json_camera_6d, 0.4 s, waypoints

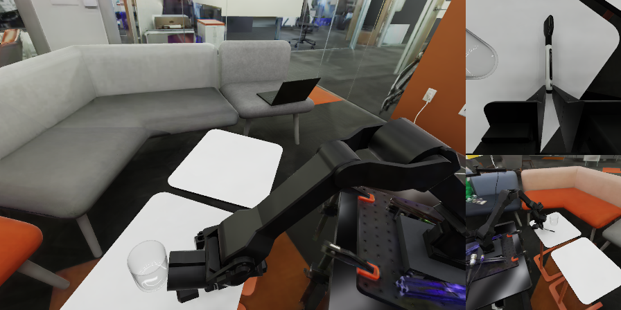R -37 272 530, -20 49 85, 93 -17 32, 7. Camera 574, 6 -80 -60
{"arm": {"position": [-0.037, 0.272, 0.530], "rotation": [-0.295, -0.858, 0.420, 0.934, -0.166, 0.316], "gripper": 0.007}}

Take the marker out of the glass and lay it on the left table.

{"arm": {"position": [-0.037, 0.272, 0.531], "rotation": [-0.297, -0.862, 0.410, 0.934, -0.173, 0.312], "gripper": 0.000}}
